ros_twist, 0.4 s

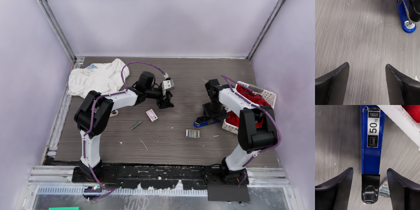R 282 -251 50, 6 -19 -98, -96 -27 -1, 55. L 362 -59 97, 11 -91 -40, -99 -12 1, 56. Camera -166 -1 948, 50 2 -86, 1 -100 -1

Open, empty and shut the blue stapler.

right_twist: {linear: {x: 0.000, y: 0.000, z: -0.002}, angular: {x: 0.00, y: -0.01, z: 0.00}}
right_gripper: {position: 0.054}
left_twist: {linear: {x: 0.000, y: 0.000, z: 0.000}, angular: {x: 0.00, y: 0.00, z: 0.00}}
left_gripper: {position: 0.056}
